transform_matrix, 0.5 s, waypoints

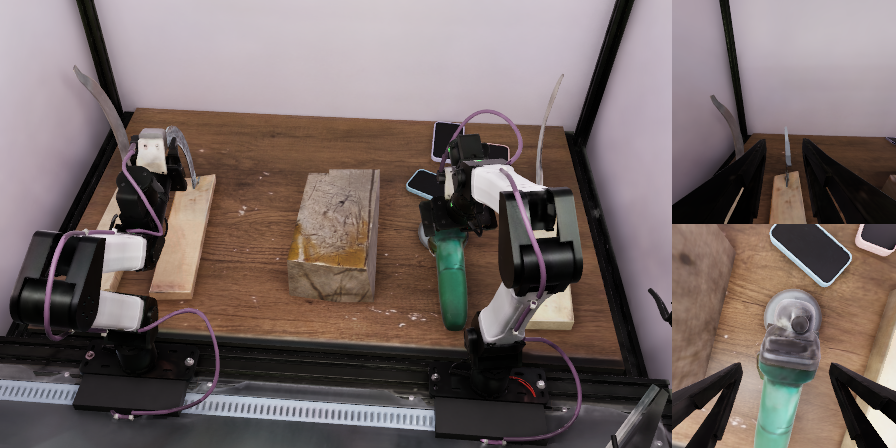R 298 -245 101, 43 10 -90, 22 -97 0, 87. L 324 306 250, 99 6 15, 6 -100 1, 35. Camera -668 -92 1045, 71 5 -70, 8 -100 0
right matrix: 0.875 0.223 0.429 0.298 0.200 -0.975 0.099 -0.245 0.441 -0.001 -0.898 0.101; gripper: 0.087
left matrix: -0.149 0.063 0.987 0.324 -0.003 -0.998 0.064 0.306 0.989 0.006 0.149 0.250; gripper: 0.035

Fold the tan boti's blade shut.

right matrix: 0.886 0.017 0.463 0.254 0.015 -1.000 0.007 -0.253 0.463 0.001 -0.886 0.110; gripper: 0.088
left matrix: -0.137 0.064 0.989 0.325 -0.004 -0.998 0.064 0.306 0.991 0.004 0.137 0.247; gripper: 0.036
